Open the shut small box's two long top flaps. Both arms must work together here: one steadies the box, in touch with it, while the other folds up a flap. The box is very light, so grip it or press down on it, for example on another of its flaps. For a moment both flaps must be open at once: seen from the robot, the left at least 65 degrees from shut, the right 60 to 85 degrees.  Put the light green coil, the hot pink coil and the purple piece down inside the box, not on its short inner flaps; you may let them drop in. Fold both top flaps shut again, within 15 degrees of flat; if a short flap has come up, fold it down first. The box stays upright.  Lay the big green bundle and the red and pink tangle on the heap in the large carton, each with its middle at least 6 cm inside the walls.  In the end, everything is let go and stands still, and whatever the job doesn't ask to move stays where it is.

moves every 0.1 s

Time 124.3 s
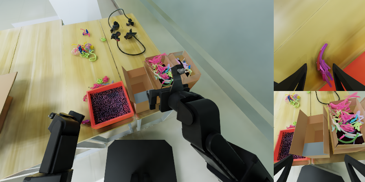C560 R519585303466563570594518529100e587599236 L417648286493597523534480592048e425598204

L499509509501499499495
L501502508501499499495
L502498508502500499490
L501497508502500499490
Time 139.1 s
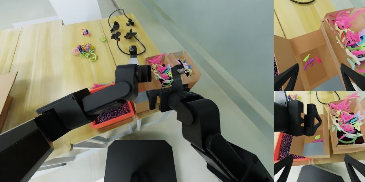C560 R519585303466563570594518529100e587599236 L500597332522577560597479491079e425580281

L471474503507494496505
L459472501508492496505
R490502505501501495500 L443484493505491499510
R481503511502501489500 L437495485503492500508
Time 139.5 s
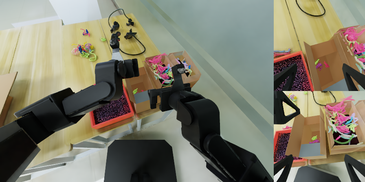C560 R519585305472563572596511527100e584600238 L482588332517571569598478499088e413577277

R458506519503499485500 L438503480501493501511
R448509525505500480500 L444505479499494500507
R444513525503499479500 L461500486500496500507
R446516524502499479500e436503515 L471499489500497500500
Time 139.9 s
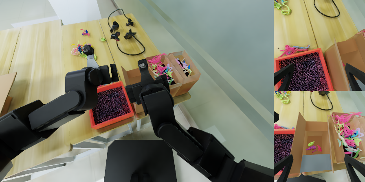C560 R503587314490562578595481527100e566602249 L462590327510571570598480507098e398575264

R465523518502500485500e457504496 L488500493e493505481
R480534509498501494500 L495500495e500508486
R500539501496502495500 L499501497
R505536499496501496500 L502500498
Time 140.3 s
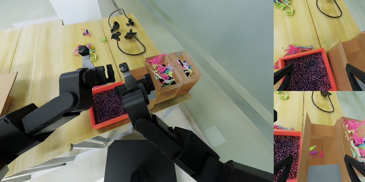C560 R495594318496561579592472526100e557603248 L459590326509571570598481507099e396575260

R511521499498501498500e507503484 L502500498
R516512500497501498500e508503486 L502500498
R517504500 L502501497
R517499501 L502500498
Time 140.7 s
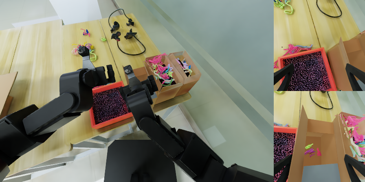C560 R499598320497562578592471526100e559604245 L459590325509571569598480507099e396576259

R517496502
R517495503500500502500
R514499503499500506500e508501489
R513501503498501510500e507502486
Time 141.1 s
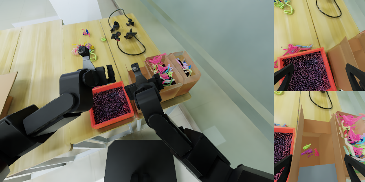C560 R504597321493563577593476528100e564603244 L460590325509571570598480507099e397576259

R509508499495502515500
R504512495494501517500
R506511496495501513500
R506508496497501509500
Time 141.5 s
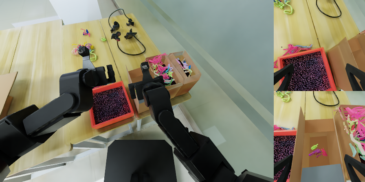C560 R505600321480565574596497528100e565604240 L460590325510571570598480507099e397576259

R502510496498501505460
R500510495498501502460
R499513495498501500460
R499515496498500500478
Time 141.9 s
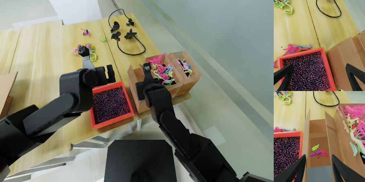C560 R505601322478563575596500528047e566604238 L460590325510571570598480507099e397576259

R499519495497500500484
R500520495497500499490
R501521495497500499488
R502521495497500499493
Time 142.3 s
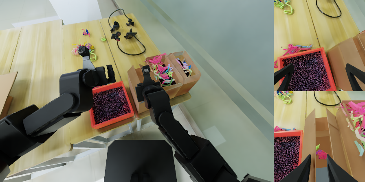C560 R504604322478562575596501528028e566604237 L460590325510571570598480507099e397576259

R503522494496500499489
R503522494496501499493
R503518495497501499500
R502513496497500499500e504499498
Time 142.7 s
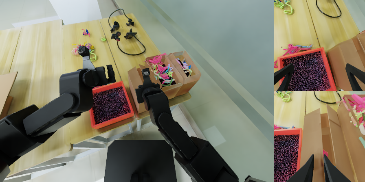C560 R504607321478563575596501528019e567604236 L460590325510571570598480507099e397576259

R502511496497500499500
R503510496498500498500
R503511497497500498500
R503510497497500498500
R503510497498500498500
R503510497
R503510497498500498500
R502510497497500498500
R502510497497500498500
R503510497498500498500
R503510497
R501504499498498498500
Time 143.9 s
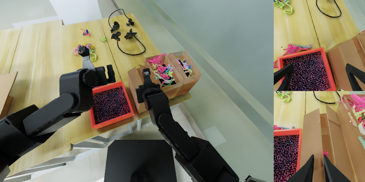C560 R504608321478563574596502527019e567604236 L460590325510571570598480507099e397576259

R499497501498495498500
R500487502498496499500
R501477503
R501473504503499501513
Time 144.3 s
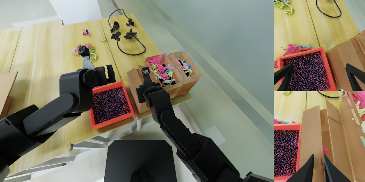C560 R505607321477568569595500531021e569604239 L460590325510571570598480507099e397576259

R502469506505499502513
R507475505504500502526
R509479504504500502520
R507490504503500502512
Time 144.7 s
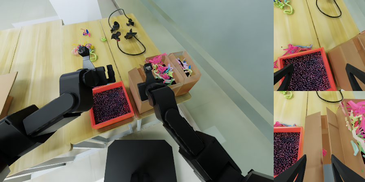C560 R507602321476567570595500533048e570603240 L460590325510571570598480507099e397576259

R504498504503501501500
R502504503
R500508501
R500512499499500500493
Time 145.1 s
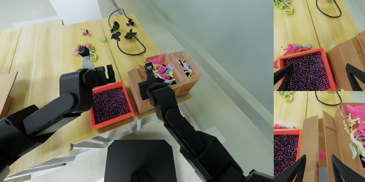C560 R507603322475564572595500532048e571603240 L460590325510571570598480507099e397576259

R500514498498500500493
R500513497499500501490
R500512497499500501495
R501513497498501500494
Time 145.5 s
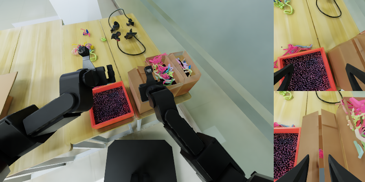C560 R507607322475565572595500533036e572603239 L460590325510571570598480507099e397576259

R501512498
R500512498499500501495
R500512497
R502509497
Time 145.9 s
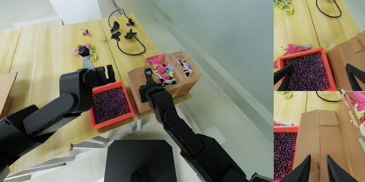C560 R507610322475565572595501533031e572603238 L460590325510571570598480507099e397576259

R501505497
R500503498
R500502498
R500502498
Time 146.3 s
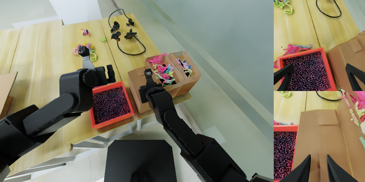C560 R507610322475565572595500533031e572603238 L460590325510571570598480507099e397576259

R500502498
R500502498
hold
hold
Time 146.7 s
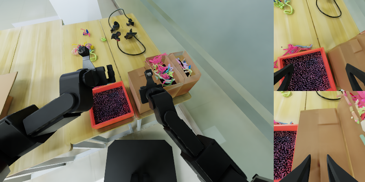C560 R507611322475565572595501532031e572603237 L460590325510571570598480507099e397576259

hold
hold
R499488500
R500477500
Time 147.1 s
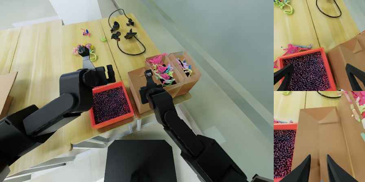C560 R508611321476568569595501532031e573603237 L460590325510571570598480507099e397576259

R506464494502500503516
R512454490504500505516
R520451482504501508532
R525457475503501509524
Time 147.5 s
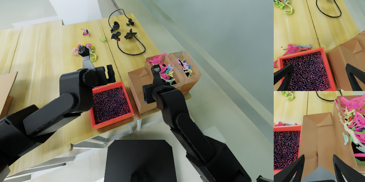C560 R512599315471566569595508532061e576603235 L460590325510571570598480507099e397576259

R527461470502500508535
R526460471502500508523
R522463479503500507524
R516470483503500506513
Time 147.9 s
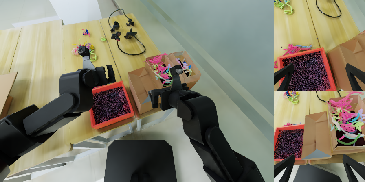C560 R521589305465565568593517531096e583601228 L460590325510571570598480507099e397576259

R509481491502500503507
R504488495
R501492499
R501492499
R501492499
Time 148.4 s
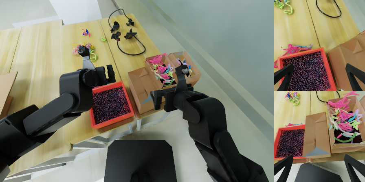C560 R522587304465564568593518531099e585601227 L460590325510571570598480507099e397576259

R501492499
R501494500
R500497500
R500498501
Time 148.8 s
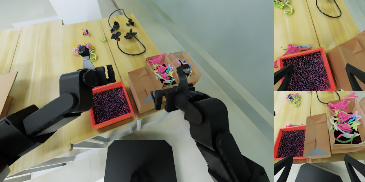C560 R523586303464563569593518532099e585601227 L460590325510571570598480507099e397576259

R500498501
R500498501
hold
hold
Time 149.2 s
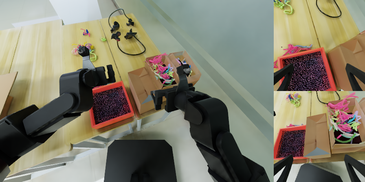C560 R523585303464563569593518532099e585601227 L460590325510571570598480507099e397576259

hold
hold
hold
hold
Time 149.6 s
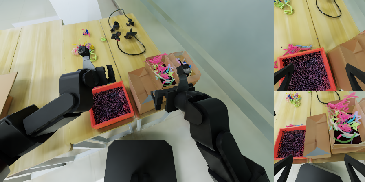C560 R523585303464563569593518532099e585601227 L460590325510571570598480507099e397576259

hold
hold
hold
hold
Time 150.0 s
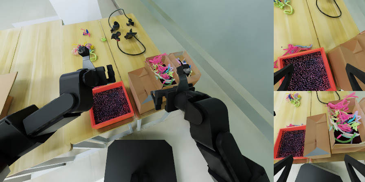C560 R523585303464563569593518532099e585601227 L460590325510571570598480507099e397576259

done
